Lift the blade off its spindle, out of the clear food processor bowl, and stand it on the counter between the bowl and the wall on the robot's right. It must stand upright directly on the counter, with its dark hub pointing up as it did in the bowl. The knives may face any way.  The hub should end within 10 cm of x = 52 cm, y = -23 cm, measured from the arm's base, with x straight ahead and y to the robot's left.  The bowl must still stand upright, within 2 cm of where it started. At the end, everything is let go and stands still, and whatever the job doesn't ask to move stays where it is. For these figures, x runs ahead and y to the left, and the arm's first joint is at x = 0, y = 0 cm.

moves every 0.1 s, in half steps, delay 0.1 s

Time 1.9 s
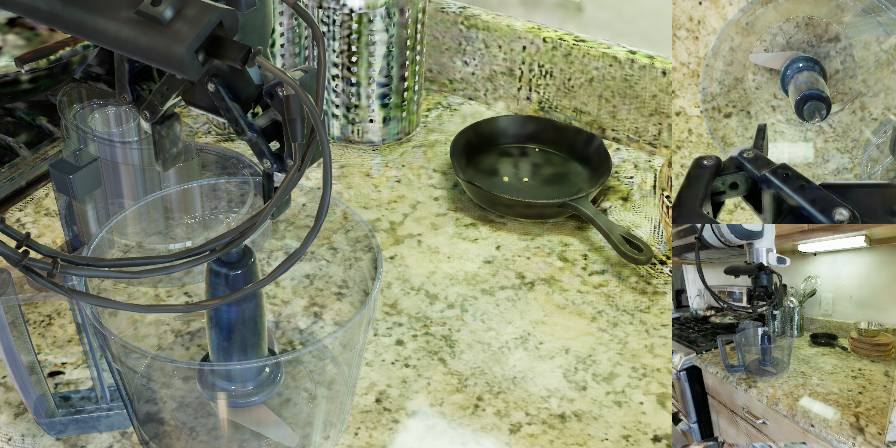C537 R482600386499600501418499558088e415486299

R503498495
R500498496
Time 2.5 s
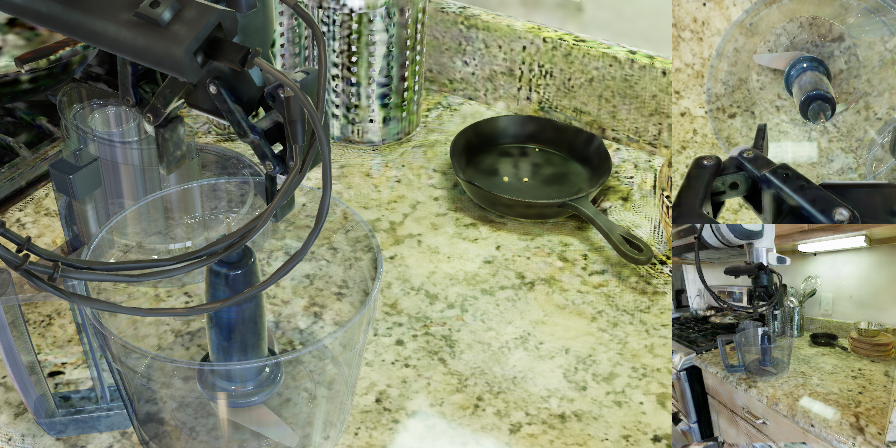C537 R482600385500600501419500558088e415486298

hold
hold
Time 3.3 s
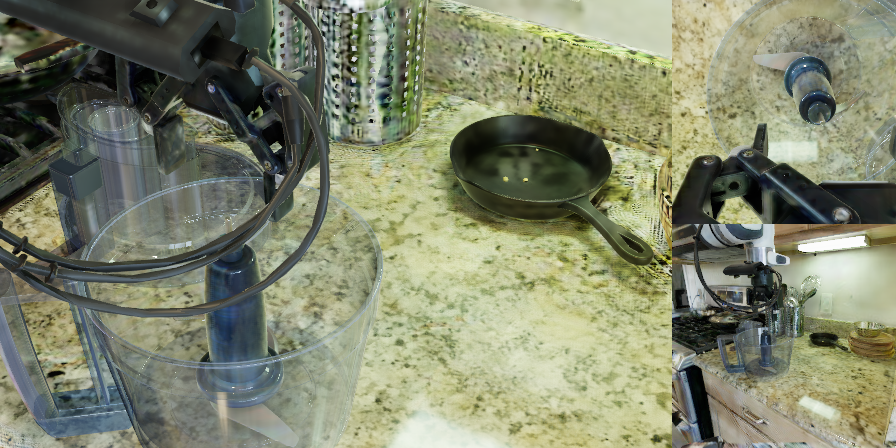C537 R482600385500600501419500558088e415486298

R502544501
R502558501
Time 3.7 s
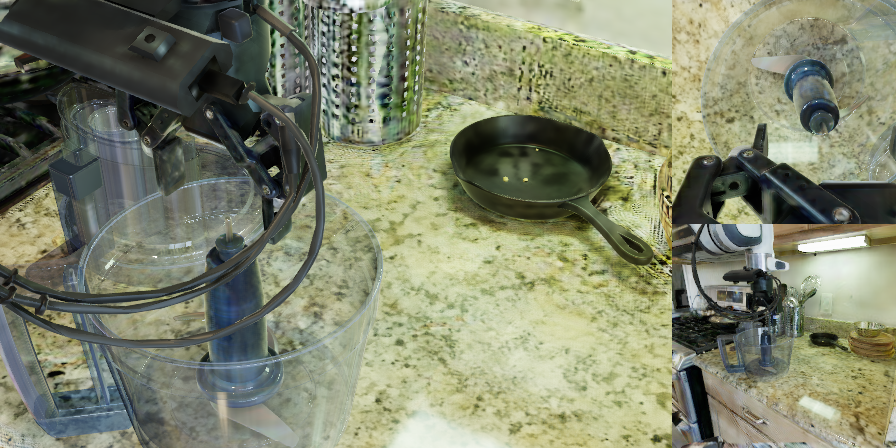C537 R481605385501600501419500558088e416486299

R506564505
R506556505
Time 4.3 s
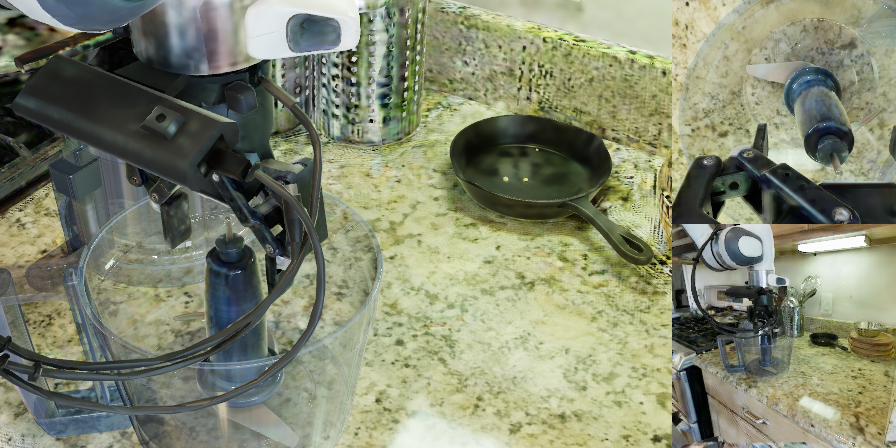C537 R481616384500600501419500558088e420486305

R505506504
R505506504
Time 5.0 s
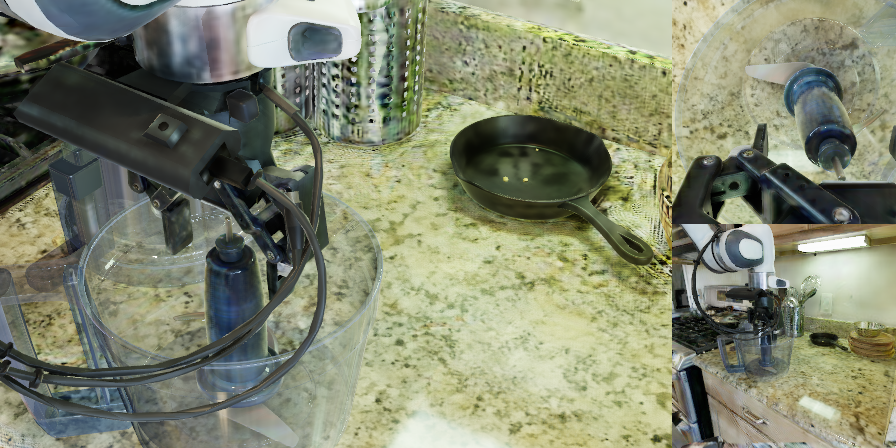C537 R482617385500600501419500558088e421486306

R504498502
hold
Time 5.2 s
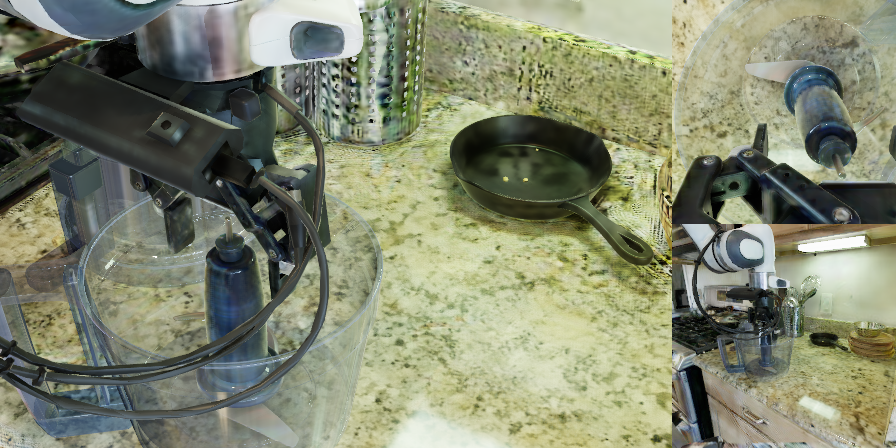C537 R482617385500600501419500558088e421486306

hold
hold
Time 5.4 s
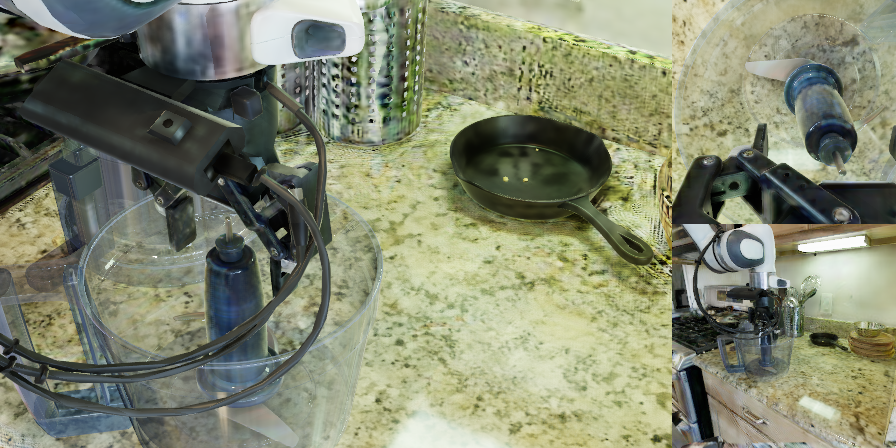C537 R482616385500600501419500558088e421486306

hold
R499500497499500502460
R499498497499500502460
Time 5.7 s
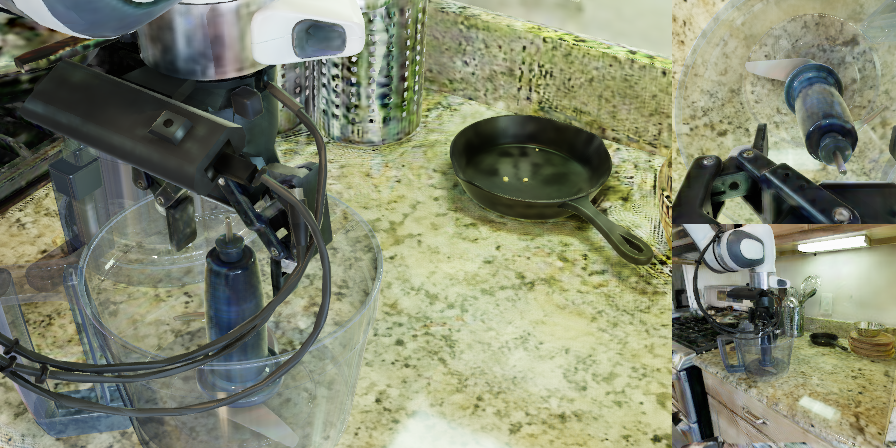C537 R482616385500600501419500558087e421486306

R499498497499500502460
R498498499499500502460
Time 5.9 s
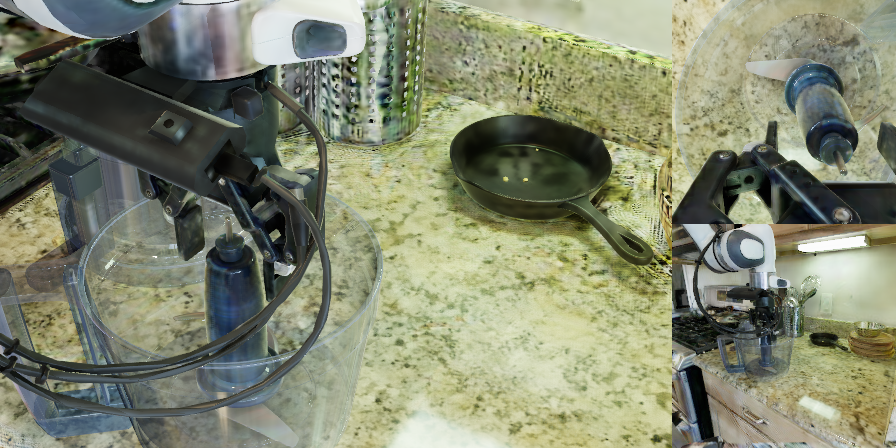C537 R482616385500600501419500559064e421486306

R498500499499498502460
R498500499499498502460
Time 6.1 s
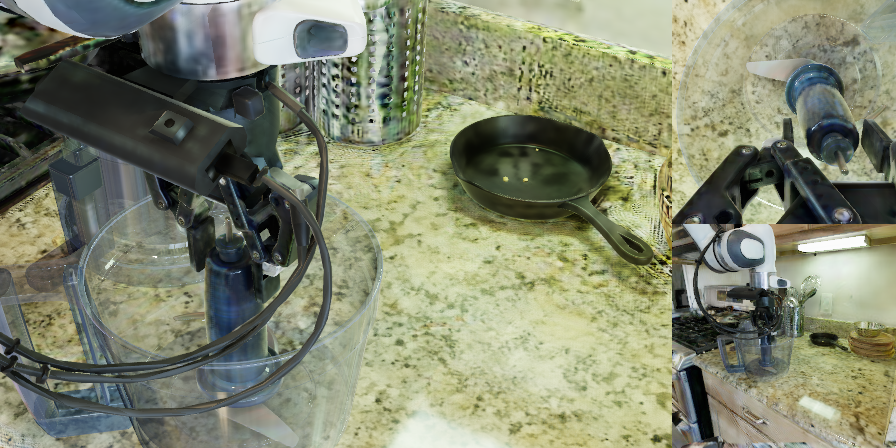C537 R482616385500600501419500559044e421486306

R498500499500498500460
R498500499500500500462
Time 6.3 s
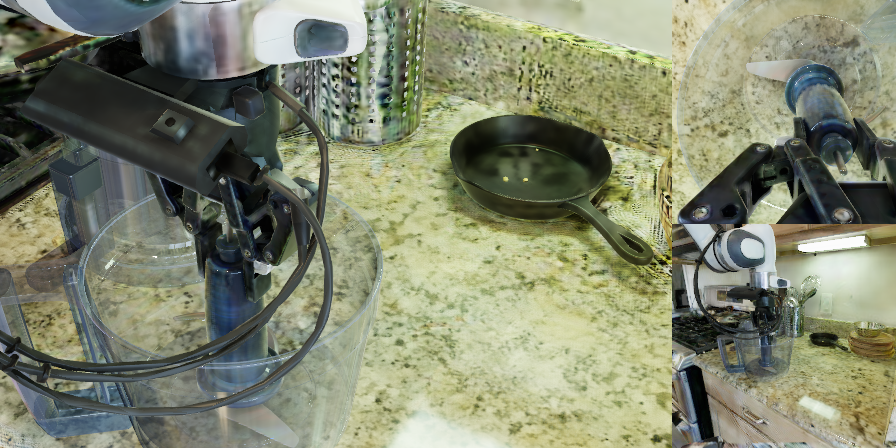C537 R482616385500600501419500558039e421486306

R498500499500500500462
R498500499500500500462
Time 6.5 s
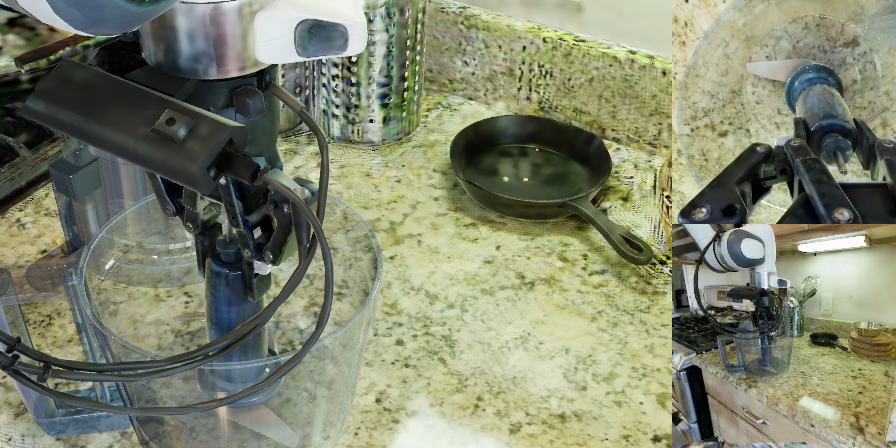C537 R482616385500600501419500558039e421486306

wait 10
R498494499
R498490499
R498476499
R497462501
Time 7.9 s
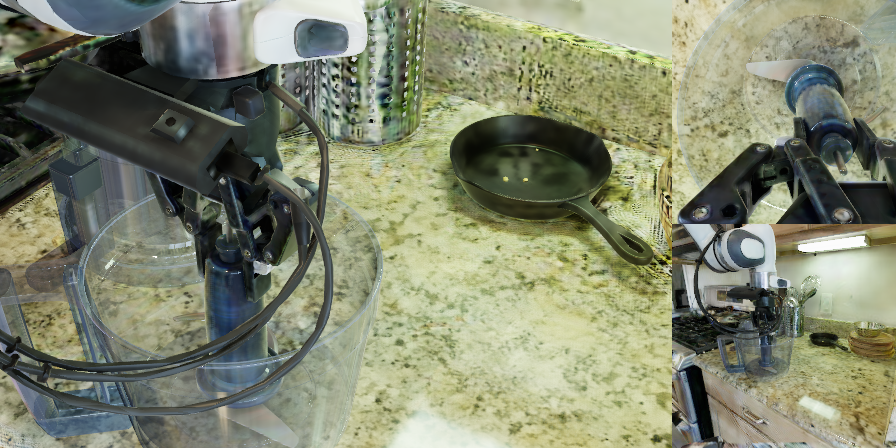C537 R482616385500600500419500558039e421486306

R499442502
R499424502
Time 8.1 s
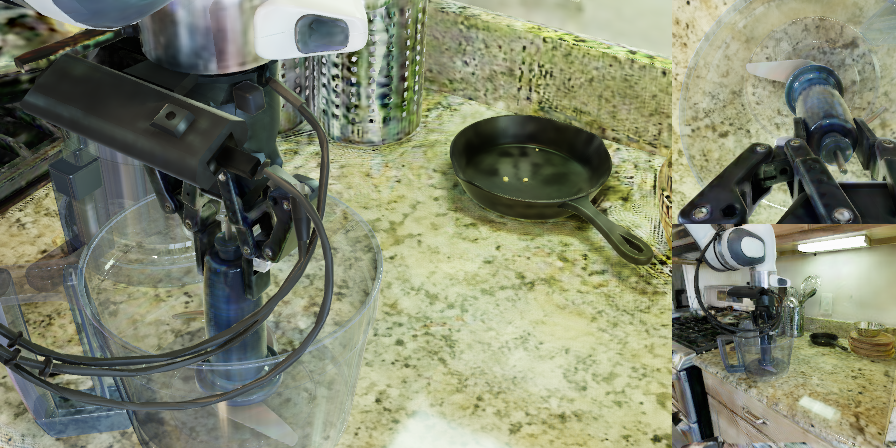C537 R482615385499600500419500558039e421486306

R499404502
R499390502
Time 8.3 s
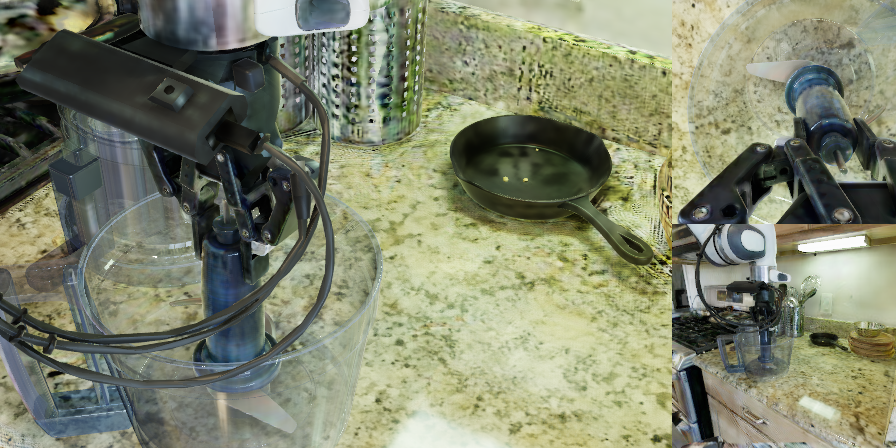C537 R482609385499600499419500558039e418486303

R501376503
R501368503
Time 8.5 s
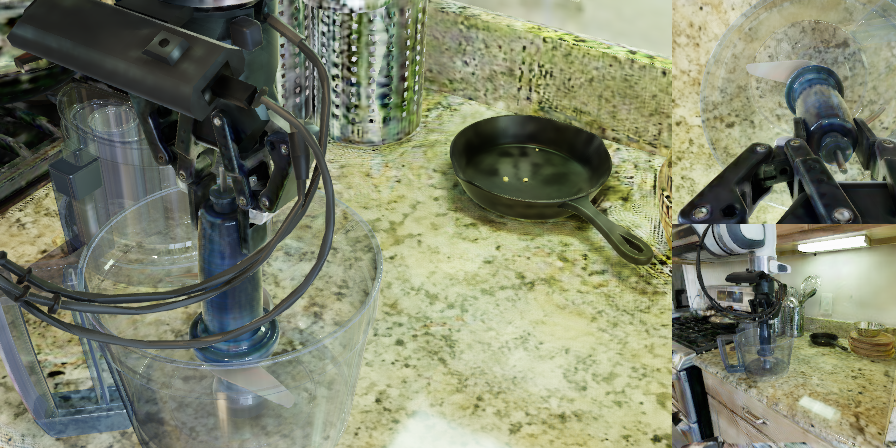C537 R482604385499600499419500558039e417486300

R500366504
R500368504
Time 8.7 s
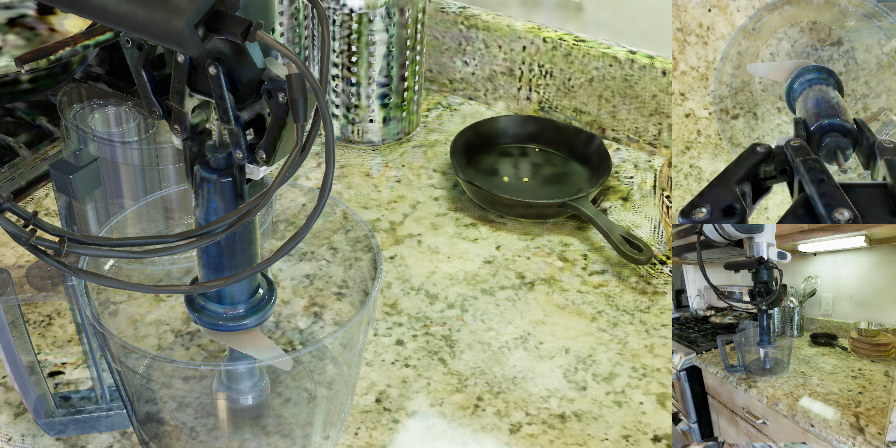C537 R482595384499600499419500558039e414486297

R502406505
R502444505
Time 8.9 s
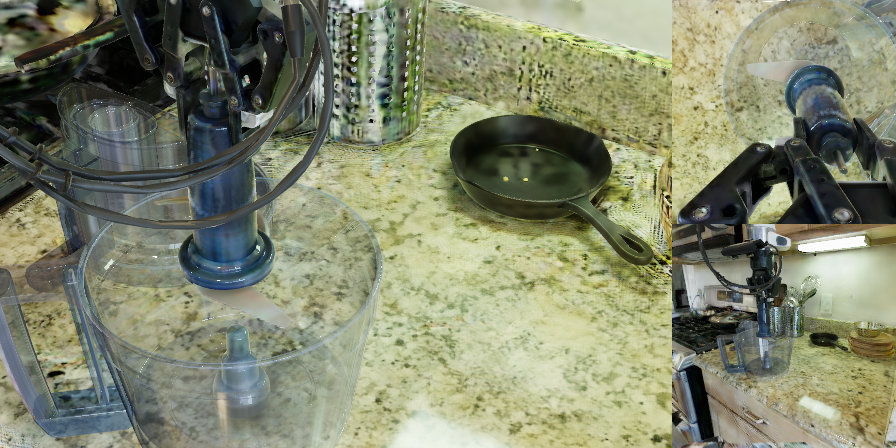C537 R482586384499600500419500558039e412486294

R502474505
R502490505
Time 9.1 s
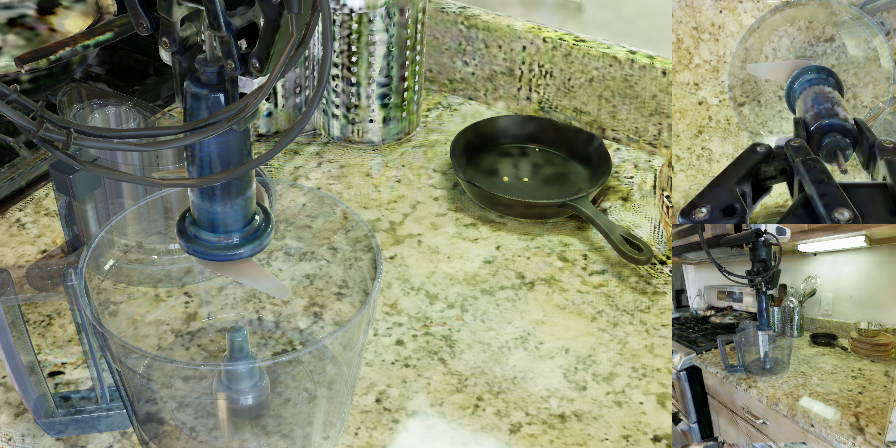C537 R482582384500600500419500558039e410486292

R504492506
R503492508
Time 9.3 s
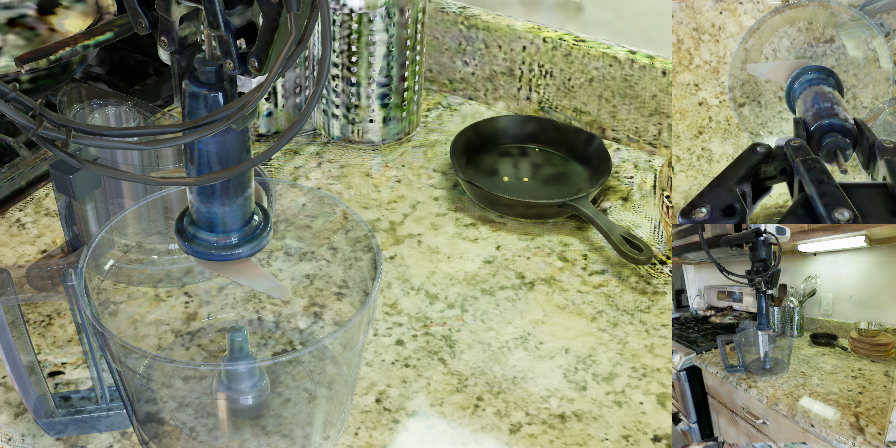C537 R482582384500600500419500558039e410486292

R503492508
R504492506
R502496505
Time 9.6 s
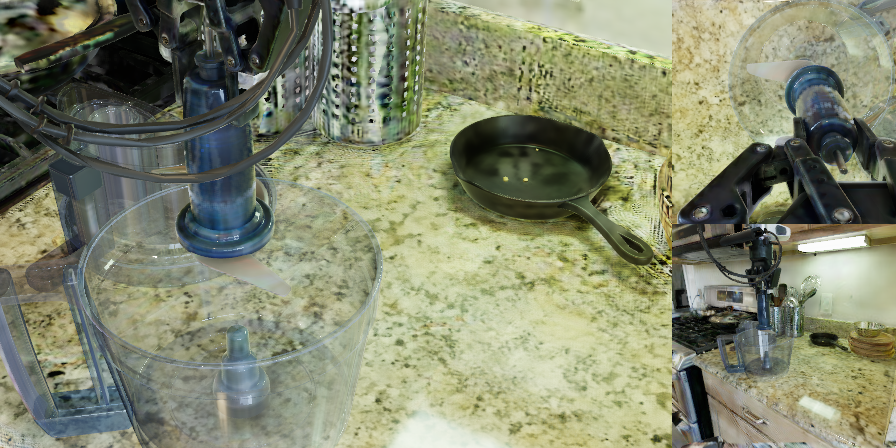C537 R482581384500600500419500558039e410486292

R500498504
hold
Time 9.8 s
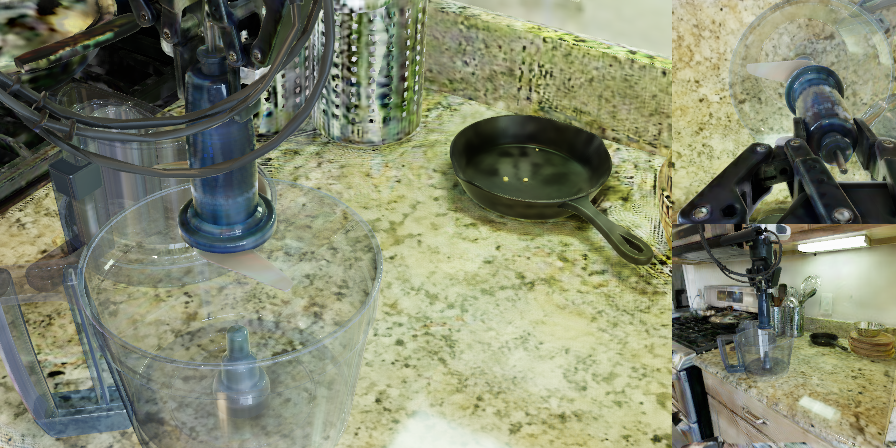C537 R482581385500600501419500558039e410486292

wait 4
R513502495
R529502492
R562502482
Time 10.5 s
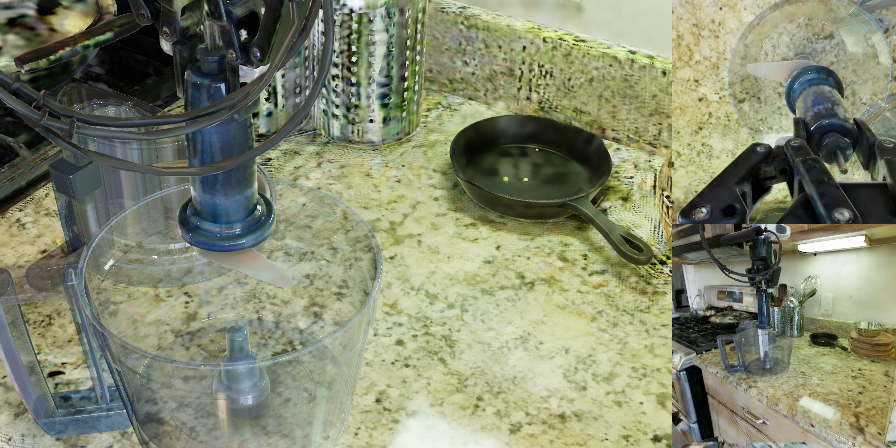C537 R482581385500600501419500558039e411486292

R595500473
R633502460
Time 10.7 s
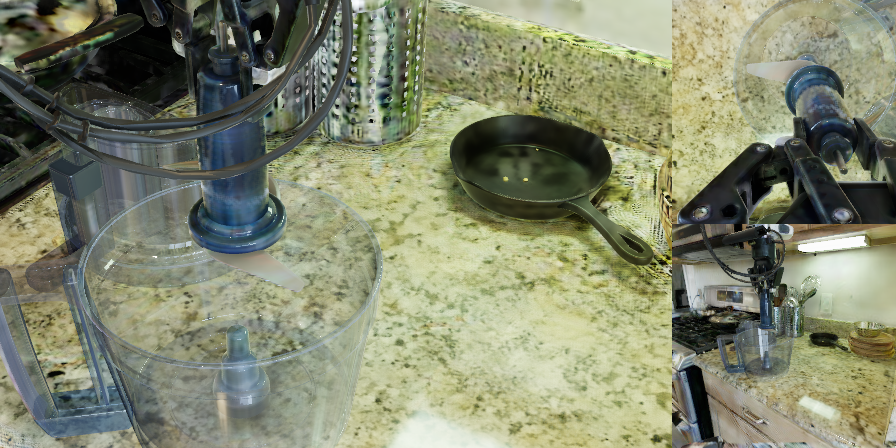C537 R487580383500600501419499558039e412486293

R658502455
R672504453
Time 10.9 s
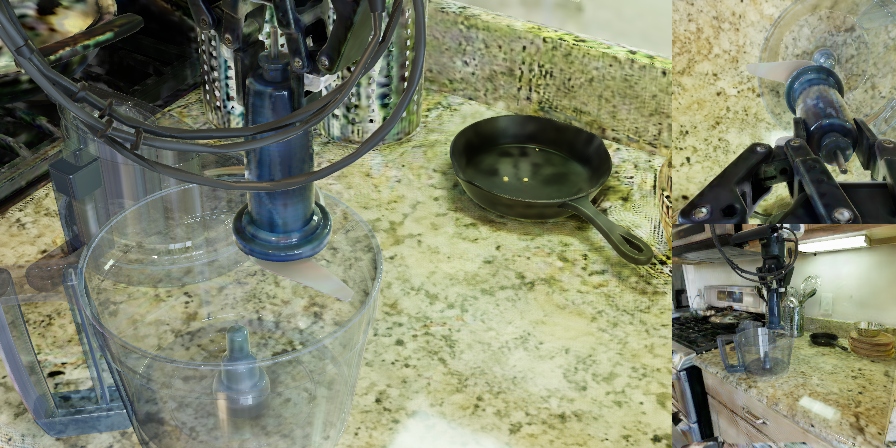C537 R497580380500600501419499559039e415486296

R676506455
R674522458
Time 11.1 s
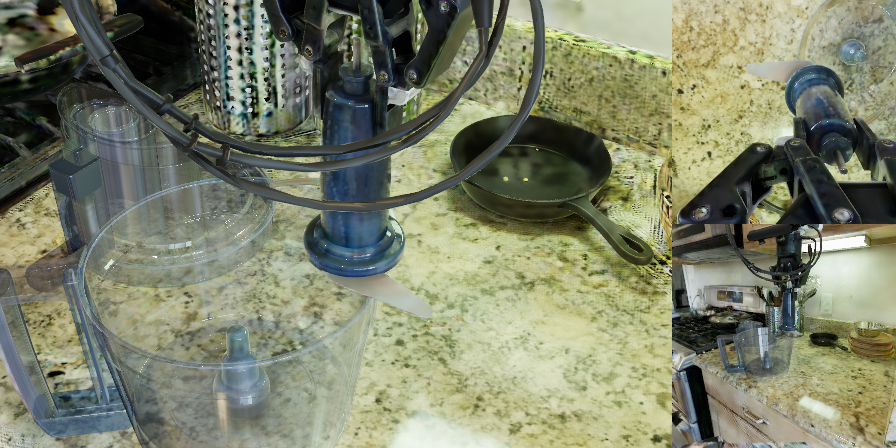C537 R509580375500600502419499559039e420486299

R669538460
R642580469
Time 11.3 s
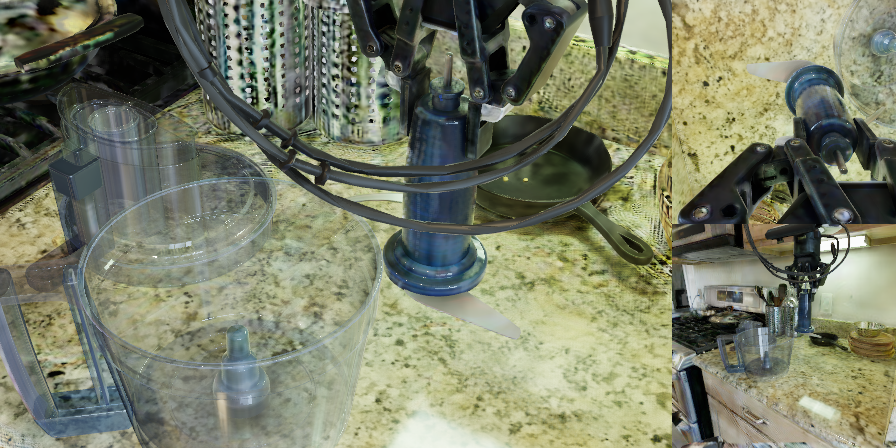C537 R521582371500600501419500559039e426487304

R619616480
R580640495
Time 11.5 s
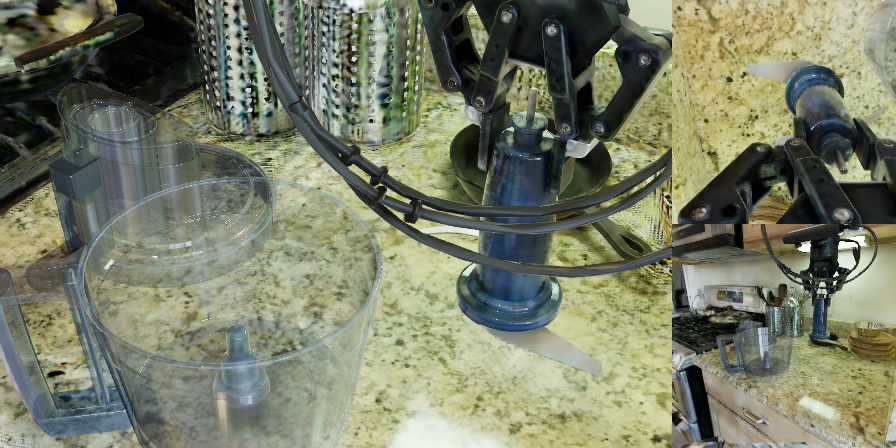C537 R529586369500600500419500558039e430488307

R553648501
R530636506
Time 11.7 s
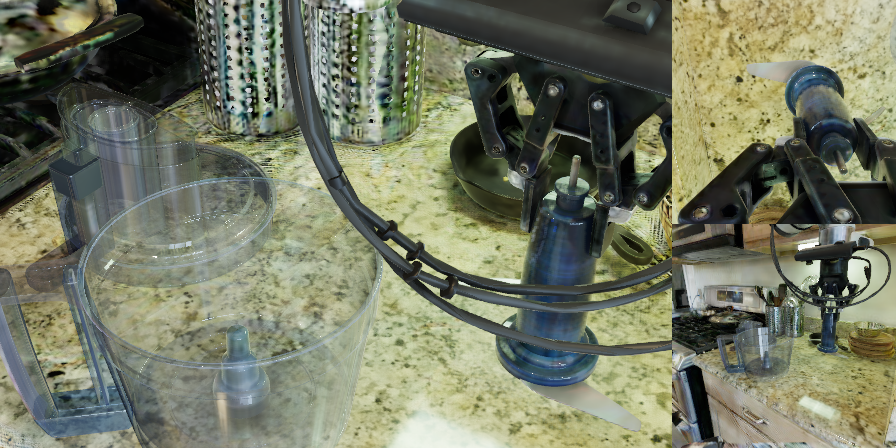C537 R535599368500600499419501558039e437491313

R516620503
R506598501
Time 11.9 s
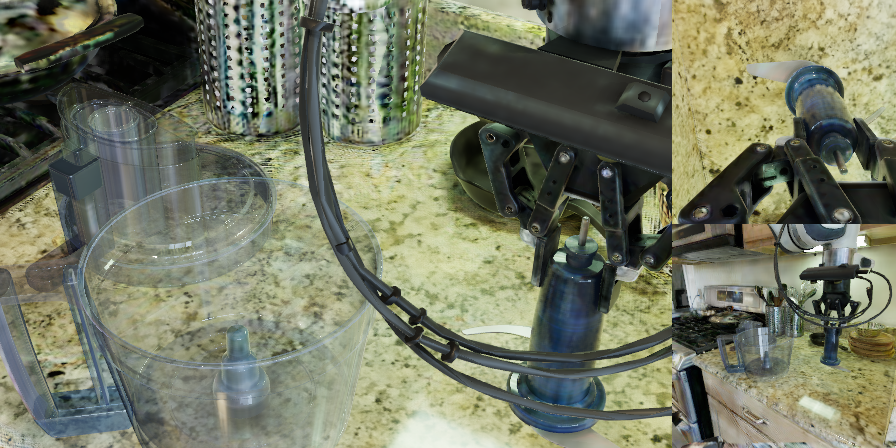C537 R537609369500600498418501558039e442493317

R501580498
R499556497507502499490
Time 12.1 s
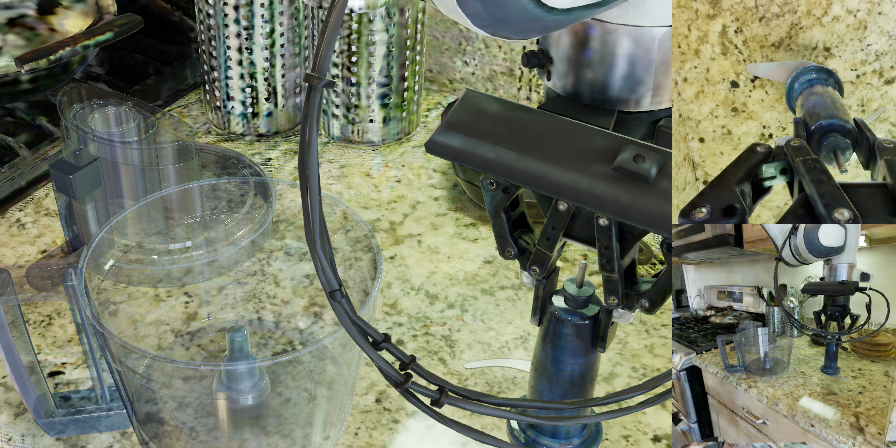C537 R538616369499600498418501558039e444495320

R497540496507502499490
R497522496507502499490
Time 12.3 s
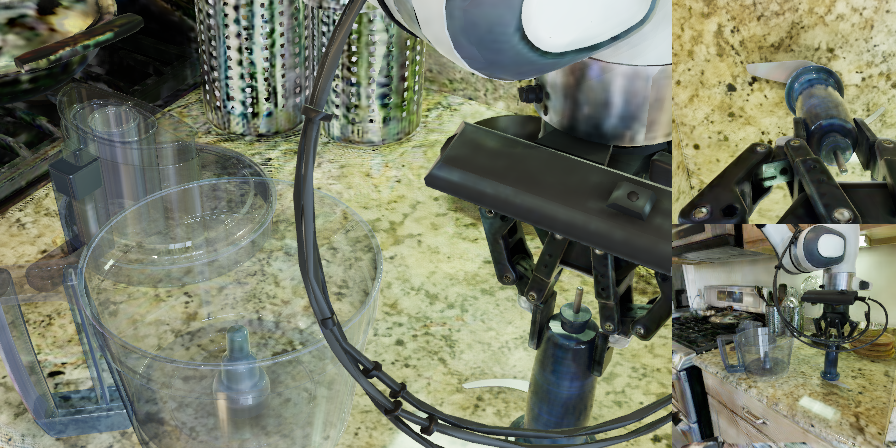C537 R538619369499600498418501558039e446496321

R497510496
R497504496
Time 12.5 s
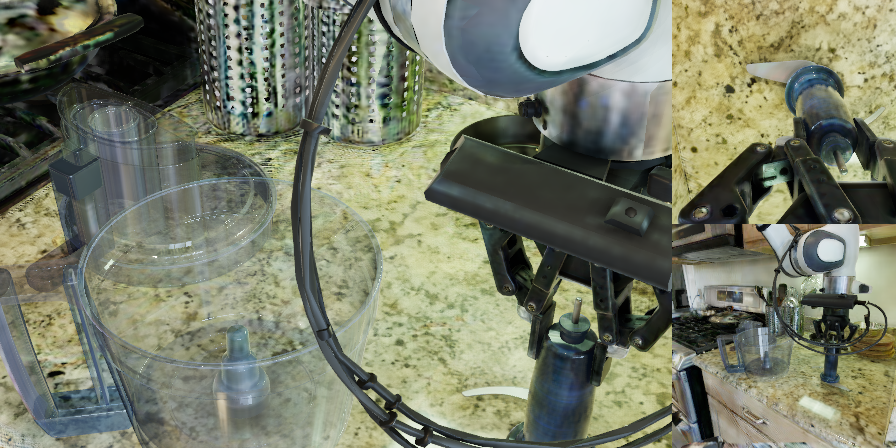C537 R538621369499600498419500558039e446496322

R495504496
R495504496
R495504496
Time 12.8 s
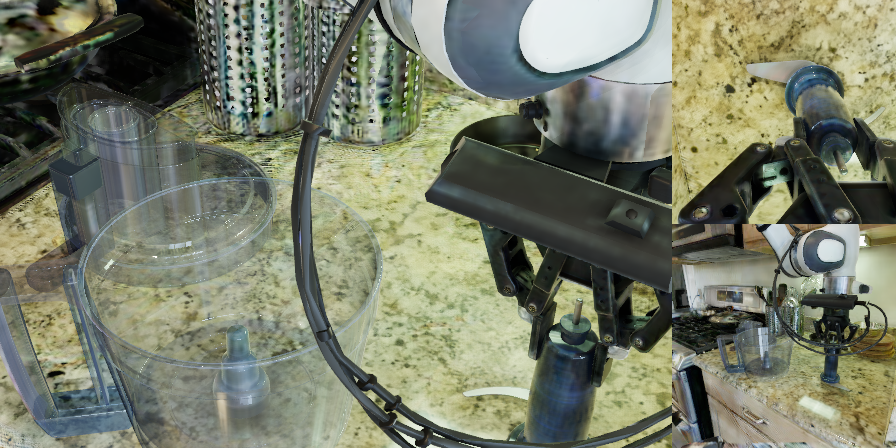C537 R538621369500600499419500558039e446496322

R495502496
R493500496
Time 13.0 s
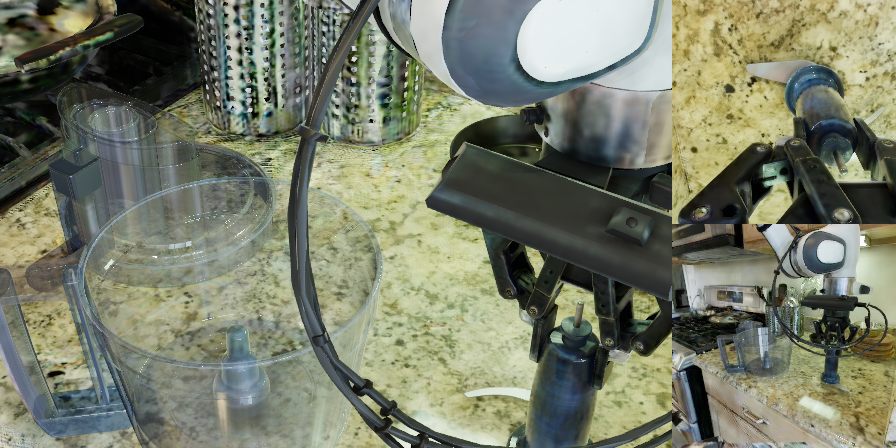C537 R538621369500600500419500558039e446496322

R494496499
R493494501
